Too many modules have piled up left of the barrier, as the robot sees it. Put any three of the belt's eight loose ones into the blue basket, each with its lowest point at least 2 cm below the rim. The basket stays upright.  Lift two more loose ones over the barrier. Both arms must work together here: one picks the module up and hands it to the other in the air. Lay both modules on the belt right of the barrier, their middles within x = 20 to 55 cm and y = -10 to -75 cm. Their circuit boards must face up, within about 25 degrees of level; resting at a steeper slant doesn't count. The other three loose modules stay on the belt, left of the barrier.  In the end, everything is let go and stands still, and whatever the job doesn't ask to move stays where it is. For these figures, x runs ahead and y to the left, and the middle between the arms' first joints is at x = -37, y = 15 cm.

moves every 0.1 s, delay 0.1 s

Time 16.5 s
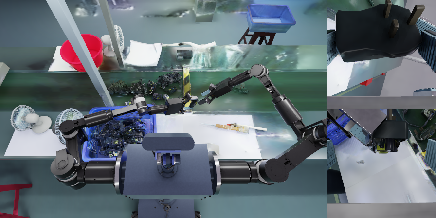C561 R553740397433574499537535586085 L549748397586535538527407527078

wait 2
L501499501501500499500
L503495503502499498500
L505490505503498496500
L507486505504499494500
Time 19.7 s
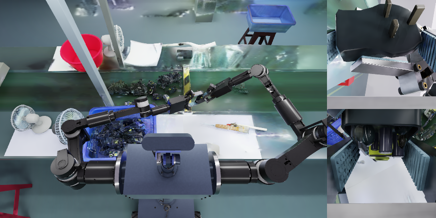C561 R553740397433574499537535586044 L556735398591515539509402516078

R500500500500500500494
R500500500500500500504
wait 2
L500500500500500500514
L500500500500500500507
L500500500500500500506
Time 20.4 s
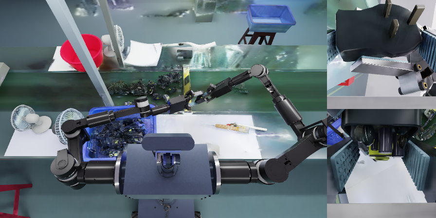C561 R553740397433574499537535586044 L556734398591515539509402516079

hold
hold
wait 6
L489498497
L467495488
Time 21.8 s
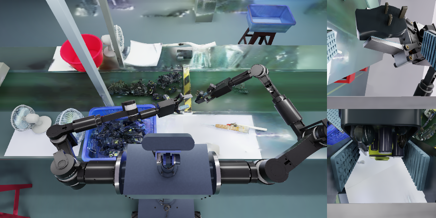C561 R553740397433574499537535586044 L540732392591515539509402517082

hold
hold
hold
hold
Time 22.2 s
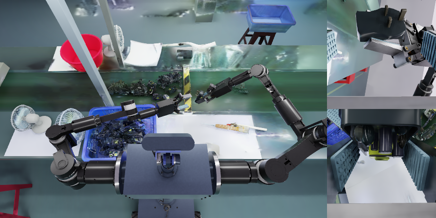C561 R553740397433574499537535586044 L540732392591515540509402517082

R501503502501500499500
R505511506504499497500
R510522512507497494500
R516532518510496492500
R521540522512495490500
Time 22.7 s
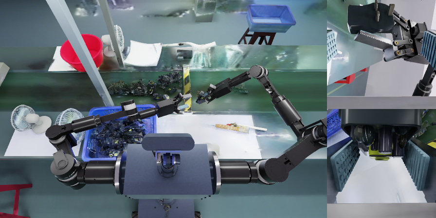C561 R557749402438579505536522591044 L540732392591515540509402517082

R527546525514493487500
R532550528517490484500
R537553529518487482500
R541553529518485480500
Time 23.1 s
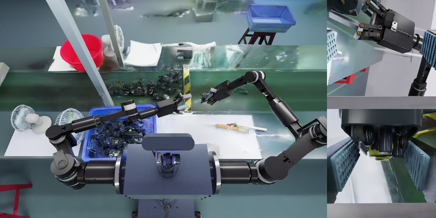C561 R569767412454587516525495597044 L540732392591515540509402517082

R544551530518483478500
R544547530518480477500
R543542530517478476500
R542538528516476475500
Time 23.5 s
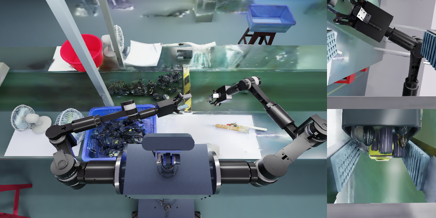C561 R588788426478592532490465593044 L540732392591515540509402517082

R539533526515474474500
R534528525514474474500
R528523523512474475500
R522519520510474476500
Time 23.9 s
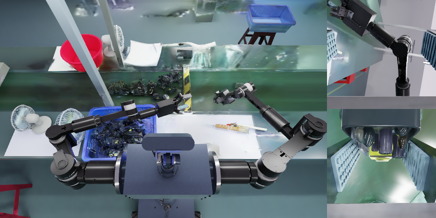C561 R606803439500586550435462565044 L540732392591515540509402517082

R516516517509475477500
R512513514508477479500
R508510512507479481500
R504508509505482484500
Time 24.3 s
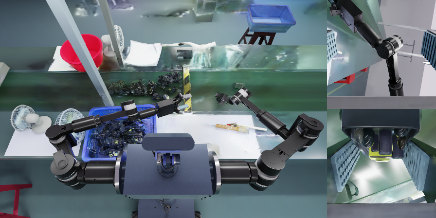C561 R612808445507579561409480536044 L540732392591515540509402517082

R501507506504485488500
R500505504503489491500
R500503502501494495500
hold
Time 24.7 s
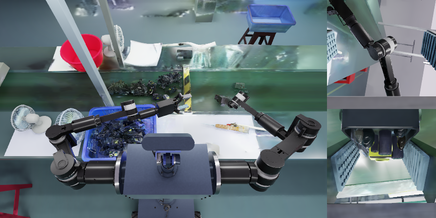C561 R612810448507574566401495516044 L540732392591515540509402517082

hold
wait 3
R499501500
R500502500
R499502500
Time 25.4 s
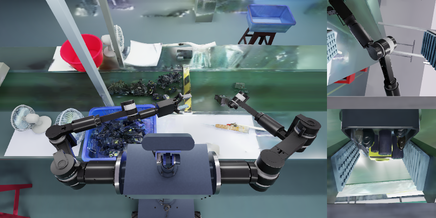C561 R612810448507574567401496515044 L540732392591515540509402517082

R500502500
R500502500
R500503500
R499503500
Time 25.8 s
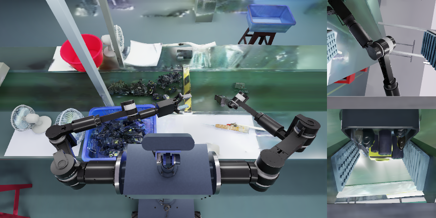C561 R612812448507574566401496515044 L540732392591515540509402517082

R499502500
R500502500
R500503500
hold
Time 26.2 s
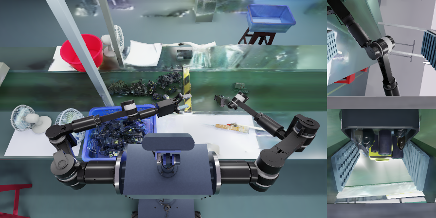C561 R612812448507574566401496515044 L540732392591515540509402517082

R500502500
hold
R500502500
R500503500
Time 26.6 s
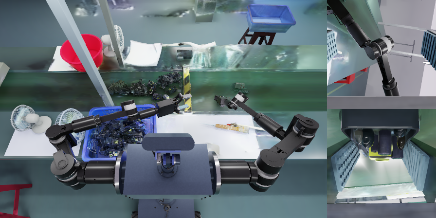C561 R612813448507574566401496515044 L540732392591515540509402517082

R500503500
hold
R499501500
R500502500
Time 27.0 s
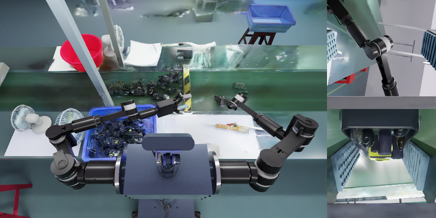C561 R612814448507574567401496515044 L540732392591515540509402517082

R500500500
R500500500
hold
hold
R500500500500500500526
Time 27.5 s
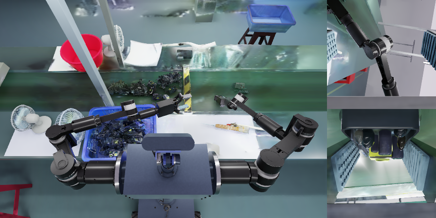C561 R612814448507574567401496515044 L540732392591515540509402517082

R500500500500500500526
R500500500500500500520
R500500500500500500506
hold
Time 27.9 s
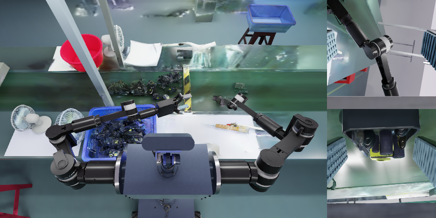C561 R612814448507574567401496515067 L540732392591515539509402517082

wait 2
R499494495
R499489490
R499479485
R499470481
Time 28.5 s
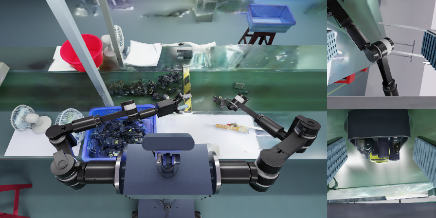C561 R611811444507575566401496515067 L540732392591515539509402517082

R499459488497504504500
R499451494493508508500
R484453494493510510517
R471459490493511510517
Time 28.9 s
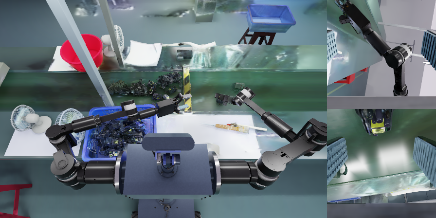C561 R610794439506580560403490524069 L540732392591515539509402517082

R462464487492510510513
R460468486492509510505
R466474488493507508500
R473480490495506507500
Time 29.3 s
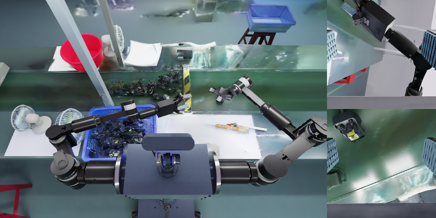C561 R595780433502587550411479540081 L540732392591515539509402517082

R486489495498503504500
R497497500
hold
hold
